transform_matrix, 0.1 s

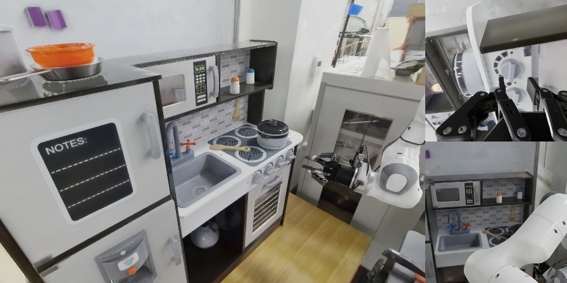R 539 -311 -59, 98 20 4, 0 19 -98, 37. Camera 238 455 458, 65 -58 -49, -68 -74 -3
matrix: 0.199 0.001 0.980 0.539 -0.962 0.191 0.196 -0.311 -0.187 -0.982 0.039 -0.059; gripper: 0.037

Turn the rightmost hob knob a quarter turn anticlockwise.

matrix: 0.202 -0.001 0.979 0.541 -0.962 0.187 0.199 -0.311 -0.184 -0.982 0.037 -0.058; gripper: 0.036
